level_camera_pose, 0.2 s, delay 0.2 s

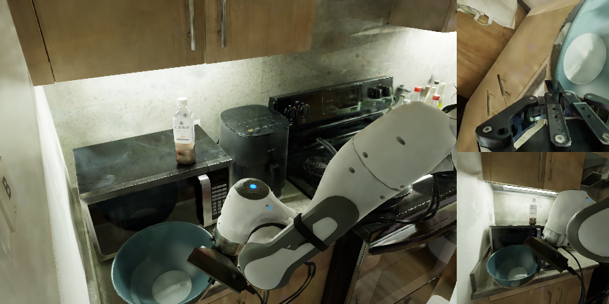R -39 707 554, -26 96 12, -88 -28 39, 6. Camera 827, 0 50 87, 100 0 0
R490677388474596512412472539006

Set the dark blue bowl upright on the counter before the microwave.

R488679391473596512413471540000
